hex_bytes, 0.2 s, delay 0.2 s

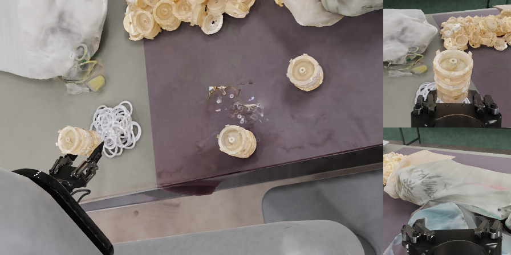R 202 624 244, -39 59 71, 88 2 47, 88. L -682 752 161, 13 57 81, 99 0 -16, 56. Camera 848, -47 86 20, 88 48 0

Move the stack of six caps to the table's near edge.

8008008008008008000007A77937E081F8137F4657
